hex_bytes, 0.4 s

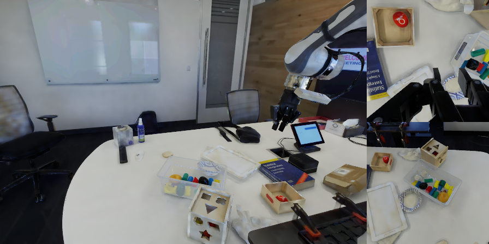R 410 290 742, -21 98 -4, -96 -21 -19, 30. Camera 669, 1 34 94, 100 -2 0

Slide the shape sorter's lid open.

8D0A329DE8A47F293ACC9
